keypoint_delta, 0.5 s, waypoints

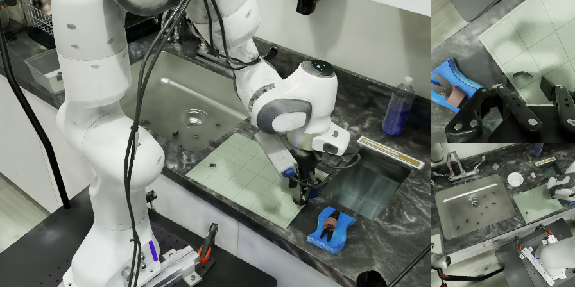R 206 799 793, 0 100 0, -31 0 95, 57. Camera 830, 1 63 78, 100 -1 0

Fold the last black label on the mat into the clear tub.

R492513497501500506500500496
